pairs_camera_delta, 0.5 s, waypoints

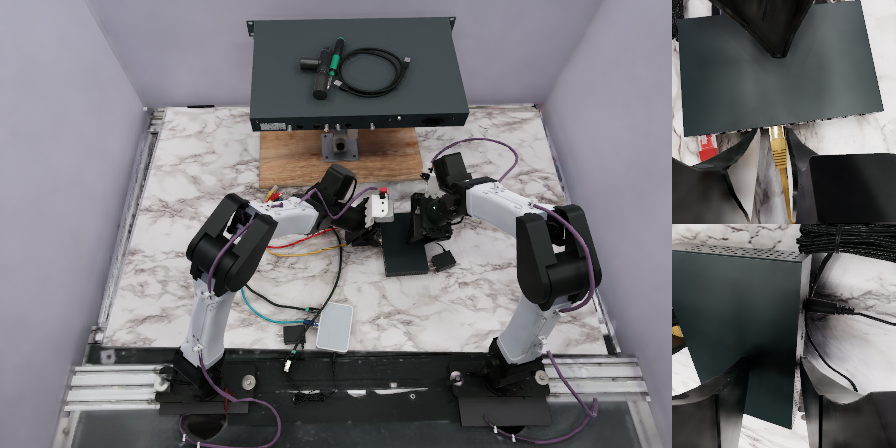R 196 31 1050, -34 24 91, 94 9 33, 41. L 98 31 1050, 85 29 43, -4 86 -50, 22. Camera 965, 0 -49 -87

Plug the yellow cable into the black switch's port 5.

R: position x=+11 y=-8 z=-37 rotation rx=-0.8 ry=+0.0 rz=-0.2 grip=-1 | L: position x=-21 y=+0 z=-31 rotation rx=-2.1 ry=-1.7 rz=+0.2 grip=-1
